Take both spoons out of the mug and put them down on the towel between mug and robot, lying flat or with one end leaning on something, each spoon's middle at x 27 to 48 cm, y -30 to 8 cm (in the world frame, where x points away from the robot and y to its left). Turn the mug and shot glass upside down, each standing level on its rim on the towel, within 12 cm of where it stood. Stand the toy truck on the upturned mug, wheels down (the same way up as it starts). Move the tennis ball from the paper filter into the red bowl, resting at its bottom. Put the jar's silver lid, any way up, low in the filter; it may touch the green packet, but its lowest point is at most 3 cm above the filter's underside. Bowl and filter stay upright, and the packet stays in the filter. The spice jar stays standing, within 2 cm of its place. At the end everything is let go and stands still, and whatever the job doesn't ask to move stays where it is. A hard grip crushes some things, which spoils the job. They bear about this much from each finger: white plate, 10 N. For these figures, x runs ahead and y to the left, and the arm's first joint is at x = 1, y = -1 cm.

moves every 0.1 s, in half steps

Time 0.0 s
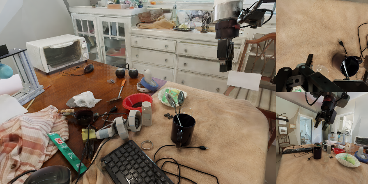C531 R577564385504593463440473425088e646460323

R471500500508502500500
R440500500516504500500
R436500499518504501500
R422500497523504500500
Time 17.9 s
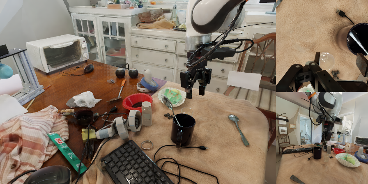C531 R555590388503596473414489450066e627466332

R444446476527472508500
R442446477527470508500
R450450480525474507500
R452452480524474505500
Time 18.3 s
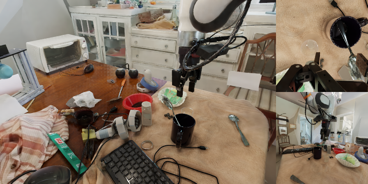C531 R543584384500599486423492437066e628464328

R457454484522476504500
R464458488520478504500
R470460489518482503500
R477464493516484502500
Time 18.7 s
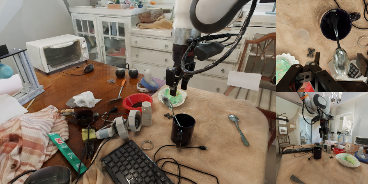C531 R536581382498600494429494430066e628464326

R482466497514486502500
R488468499513488499500
R490470499511490499500
R490470497511490499500
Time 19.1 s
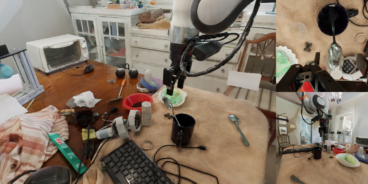C531 R533579381496600498432496426066e629463325

R490470499511490499500
R488470499511490499500
R494472500509492498500
R498474501507494498500
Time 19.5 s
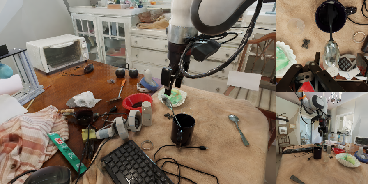C531 R531578380495600501435497424066e629463325

R501476504507496498500
R503478505505496497500
R505478505505496497500
R505478505505496497500
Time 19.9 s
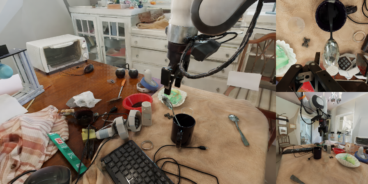C531 R530577380495600502435498424066e629463325

R505480504
R504484499
R507492498
R507498498
